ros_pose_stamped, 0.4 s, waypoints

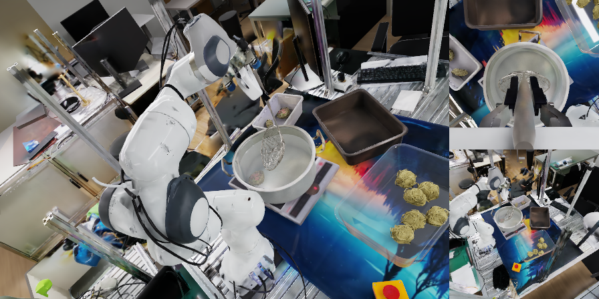R 360 104 465, 29 -17 -94, -54 -84 -2, 12. Camera -93 -518 1006, 26 70 -66, 69 -62 -38
pose: {position: {x: 0.3595, y: 0.1035, z: 0.4653}, orientation: {x: 0.945, y: -0.278, z: 0.167, w: 0.038}}
gripper: {position: 0.0120}

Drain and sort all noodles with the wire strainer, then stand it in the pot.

pose: {position: {x: 0.3604, y: 0.1062, z: 0.4585}, orientation: {x: 0.949, y: -0.264, z: 0.166, w: 0.045}}
gripper: {position: 0.0000}
